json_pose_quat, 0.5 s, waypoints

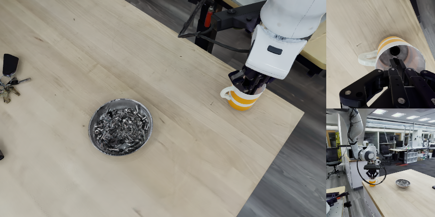R 413 247 60, -1 1 -100, -91 41 1, 10. Camera 759 337 548, -30 -35 -89, -75 66 -1
{"arm": {"position": [0.413, 0.247, 0.060], "rotation": [0.001, 0.543, -0.840, -0.005], "gripper": 0.010}}

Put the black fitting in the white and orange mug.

{"arm": {"position": [0.416, 0.248, 0.060], "rotation": [0.000, 0.539, -0.842, -0.002], "gripper": 0.000}}
